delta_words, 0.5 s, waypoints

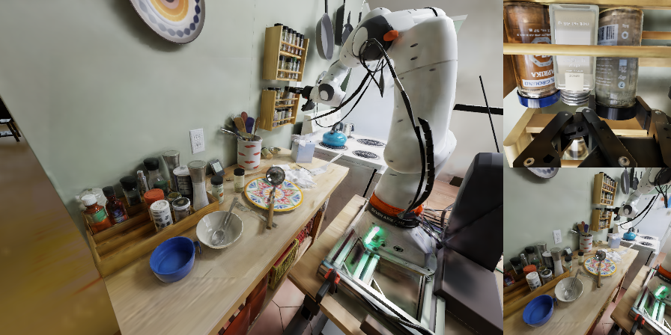R 241 19 1193, -75 -11 65, -66 1 -75, 49. Camera 457, 2 45 89, 100 -5 0

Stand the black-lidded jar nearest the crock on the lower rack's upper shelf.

R left 2 up 1 near 3 tipnear 1 tipright 1 close 40
